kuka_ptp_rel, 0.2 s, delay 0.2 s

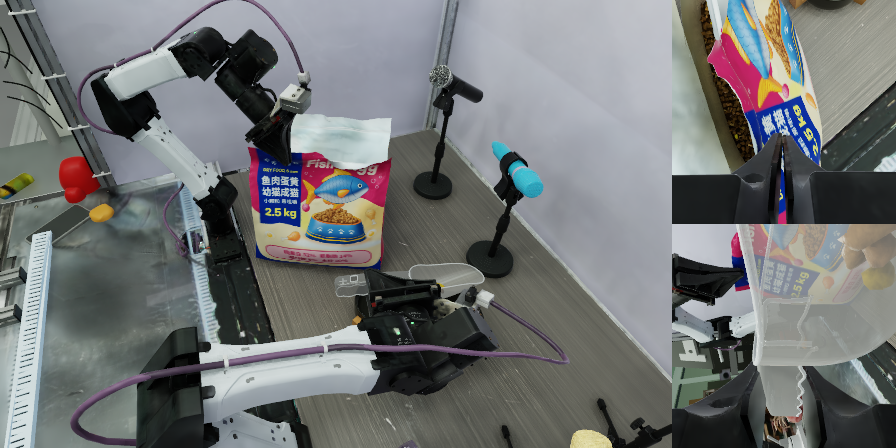R joints -5 63 51 -38 -73 35, 211 -149 273, 26 94 -22, 4 -23 -97, 26. L joints -34 52 77 -70 5 5, 162 179 295, 52 -47 -71, -67 -74 1, 0. Camera 8 -529 843, 24 65 -72, 94 -34 0

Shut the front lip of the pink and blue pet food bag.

R: PTP_REL {A1 5.76, A2 -4.35, A3 -7.62, A4 11.04, A5 2.62, A6 8.81}
R: GRIP(0.0)
L: PTP_REL {A1 -2.35, A2 1.64, A3 3.47, A4 -1.97, A5 -1.63, A6 -1.55}
